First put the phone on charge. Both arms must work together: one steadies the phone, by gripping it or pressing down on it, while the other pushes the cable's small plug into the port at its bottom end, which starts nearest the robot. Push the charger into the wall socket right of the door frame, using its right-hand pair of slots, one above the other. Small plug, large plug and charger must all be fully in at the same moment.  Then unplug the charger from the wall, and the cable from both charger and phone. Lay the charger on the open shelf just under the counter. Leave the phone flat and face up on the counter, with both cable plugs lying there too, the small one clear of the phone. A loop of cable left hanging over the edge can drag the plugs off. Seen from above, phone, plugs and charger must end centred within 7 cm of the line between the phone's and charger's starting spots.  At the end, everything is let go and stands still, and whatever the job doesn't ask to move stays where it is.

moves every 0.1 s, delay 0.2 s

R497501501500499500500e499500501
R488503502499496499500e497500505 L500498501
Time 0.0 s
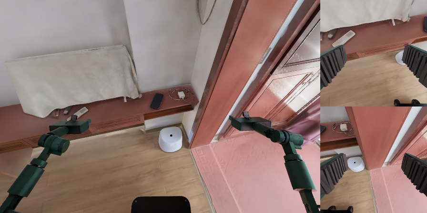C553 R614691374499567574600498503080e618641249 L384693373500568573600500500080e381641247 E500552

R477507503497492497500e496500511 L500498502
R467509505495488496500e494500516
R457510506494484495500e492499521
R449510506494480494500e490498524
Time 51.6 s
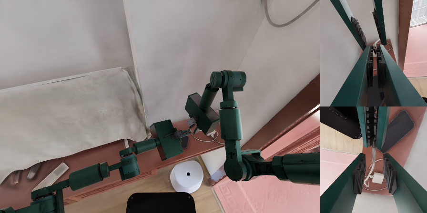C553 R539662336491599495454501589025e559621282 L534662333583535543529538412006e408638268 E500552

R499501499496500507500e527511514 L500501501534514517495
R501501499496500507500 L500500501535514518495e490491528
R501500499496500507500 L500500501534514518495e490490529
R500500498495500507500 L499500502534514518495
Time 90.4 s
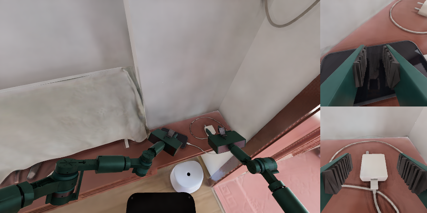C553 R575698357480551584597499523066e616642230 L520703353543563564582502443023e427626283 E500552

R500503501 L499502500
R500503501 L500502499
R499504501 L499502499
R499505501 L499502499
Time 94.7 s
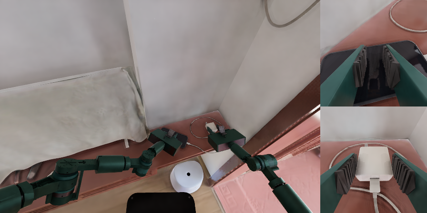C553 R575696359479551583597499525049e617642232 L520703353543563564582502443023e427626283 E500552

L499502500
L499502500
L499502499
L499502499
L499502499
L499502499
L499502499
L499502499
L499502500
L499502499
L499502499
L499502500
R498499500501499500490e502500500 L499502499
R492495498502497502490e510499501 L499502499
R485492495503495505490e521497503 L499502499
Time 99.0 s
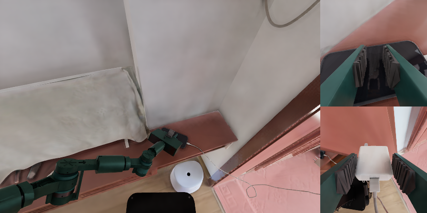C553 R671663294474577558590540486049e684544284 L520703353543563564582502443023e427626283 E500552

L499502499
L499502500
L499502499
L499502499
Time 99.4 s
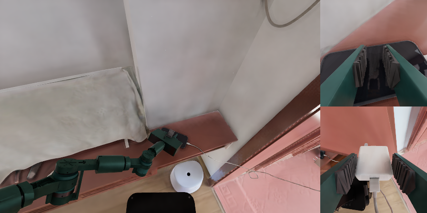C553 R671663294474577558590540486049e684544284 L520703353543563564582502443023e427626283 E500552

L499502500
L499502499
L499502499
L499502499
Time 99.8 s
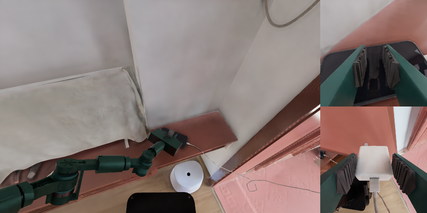C553 R671663294474577558590540486049e684544284 L520703353543563564582502443023e427626283 E500552

L499502499
L499502500
R512489517505497497490e498492502 L499502499
R542454558516491489490e491468505 L499502499
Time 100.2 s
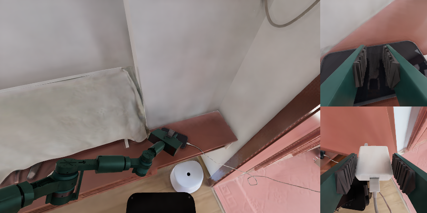C553 R671663294474577558590540486049e683541284 L520703353543563564582502443023e427626283 E500552

R568408594526485480490e482442503 L499502500
R574371601530484475490e477429494 L499502499
R539419554517491485490e486458493 L499502499
R529424535514493487490e487466488 L499502499
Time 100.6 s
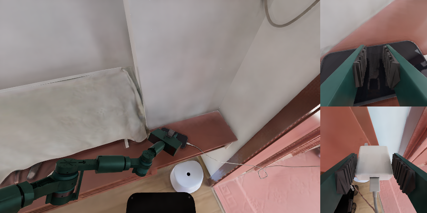C553 R696627329480560578598516513049e678527284 L520703353543563564582502443023e427626283 E500552

R527424530513494487490e488468487 L499502499
R514459515507498493490e493483493 L499502499
R501494501 L499502499
L499502500
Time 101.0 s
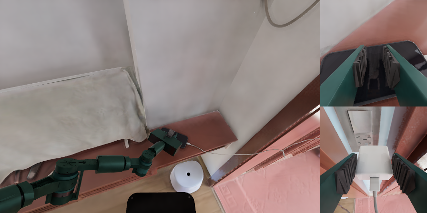C553 R705601340482550585598498522049e673512280 L520703353543563564582502443023e427626283 E500552

L499502500
L499502499
L499502499
L499502499
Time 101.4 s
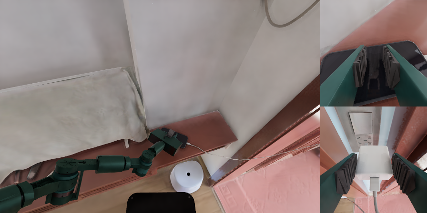C553 R705602339482550584598499522049e673512280 L520703353543563564582502443023e427626283 E500552

L499502499
L499502500
L499502500
L499502499
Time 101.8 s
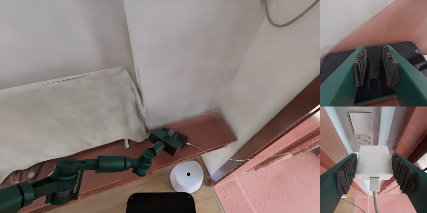C553 R705602339482550584598499522049e673512280 L520703353543563564582502443023e427626283 E500552

L499502499
L499502499
L499502499
R501501501 L499502500
R501501503 L499502499
R501502505498500499490 L499502499
R501502507497500499490 L499502500
R500502509 L499502499
R500502510499500499490 L499502499
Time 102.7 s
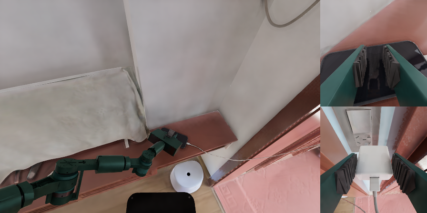C553 R705603341482553583598499522049e673512281 L520703353543563564582502443023e427626283 E500552

R500501505 L499502499
R499500505 L499502499
R498500507 L499502500
R499500505 L499502499
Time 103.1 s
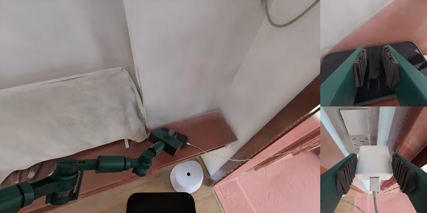C553 R705604344483554583598498522049e672512283 L520703353543563564582502443023e427626283 E500552

R499501505 L499502499
R498501506 L499503500
R499500505 L499502499
R500500503 L499502499
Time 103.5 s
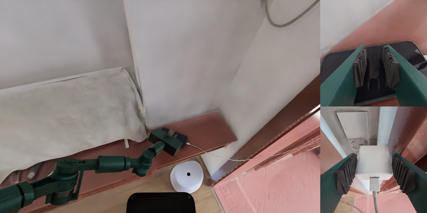C553 R704603347483553583598498522049e671512283 L520703353543563564582502443023e427626283 E500552

R499500503 L499502500
R498500504 L499502499
R499500504 L499502499
R499501504 L499502499
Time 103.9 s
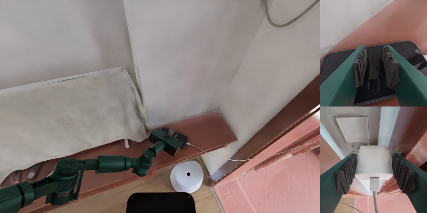C553 R704603348483553583598498522049e671511284 L520703353543563564582502443023e427626283 E500552

R499501503 L499502499
R499500503 L500502499
R499500504 L500502499
R499500505 L499502499
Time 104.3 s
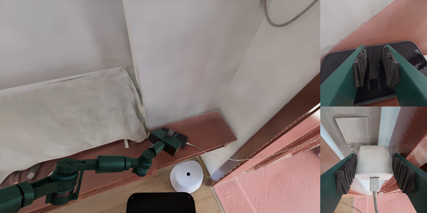C553 R704603349483554583598498522049e670511284 L520703353543563564582502443023e427626283 E500552

R499500505 L499502499
R499500505500499500490 L499502499
R499500506500498500490 L499502498
R499500504 L499502499
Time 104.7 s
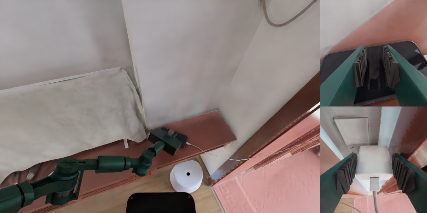C553 R703603351482554582597498523049e670511285 L520703353543563564582502443023e427626283 E500552

R499500504 L499502499
R499500504 L499502498
R498501503500501500490 L498502499
R498501503500502500490 L498502499
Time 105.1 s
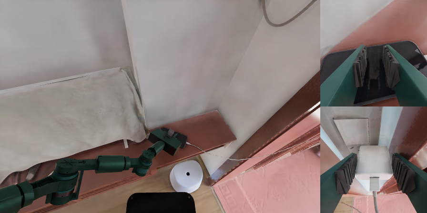C553 R703603351481554582597498524049e670511285 L520703353543563565582502443023e427626283 E500552

R499500503500503500490 L499502499
R499501503 L499502499
R499500504 L498502498
R499500504 L498502498
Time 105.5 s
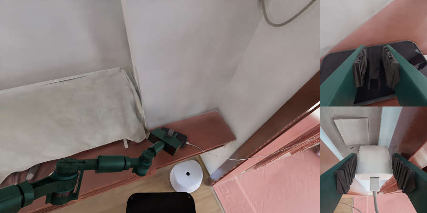C553 R702603352483554583598497521049e669510285 L520703353543563565582502443023e427626283 E500552

R499501502 L499502499 B500500506
L499502499 B500500506
R499500502 L499502498
R499500503 L498502498
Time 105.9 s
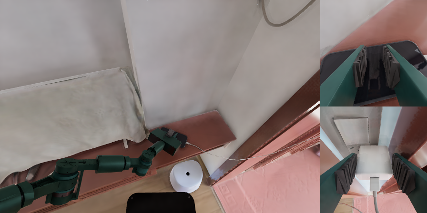C553 R702603352483554583598497521049e669510285 L520703353543563565582502443023e427626283 E500552

R499500503 L498502499
R499501503 L499502499
R499501503 L499502499
R499500503 L498502499
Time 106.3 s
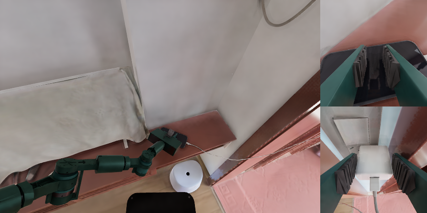C553 R702603352483554583598497521049e669510285 L520703353543563565582502443023e427626283 E500552

R499500503 L498502499
R498501503 L498502499
R498500503 L498502499
R499500503 L498502499
R500500502 L498502499
R500500500 L498502499
R499501499500500500514 L498502499
R499501499 L498502499
L498502499
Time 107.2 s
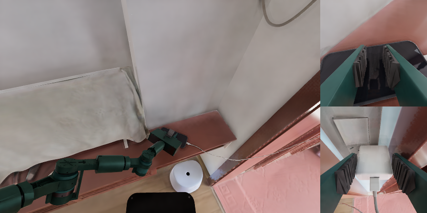C553 R703603351483554583598497521051e669510285 L520703353543563564582502443023e427626283 E500552

R500500502500501500492 L498502499
R501499498506501502491 L498502499
R501499495512500503500 L498502499
R500500497508499502500 L498502500
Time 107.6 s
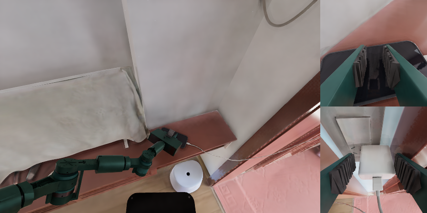C553 R703603350483548586598497521053e672512283 L520703353543563564582501443023e427626283 E500552

R500500496507499503500 L498502500
R500500494510499503500 L498502499
R500500495510500502500 L498502499
R500500495509500502500 L498502500
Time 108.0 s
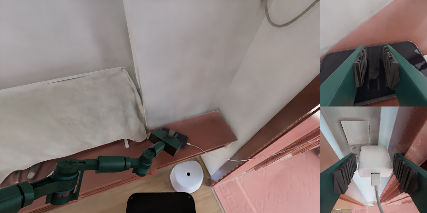C553 R704603347481537591598498521053e677518279 L521703352544563564582501443023e427626283 E500552

R501500495508500502500 L498502500
R500500495507499502500 L499502499
R500500496507499502500 L499502500
R500501497506500501500 L498502500
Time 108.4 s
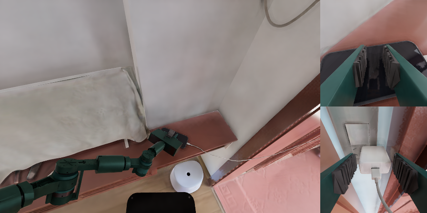C553 R705603344480524595598499521053e682526277 L521703352544563564582501443023e427626283 E500552

R500501497506500501500 L498502499
R500499497506500502500 L498502500
R500500497505500502500 L499502500
R501500496506499501500 L499502499
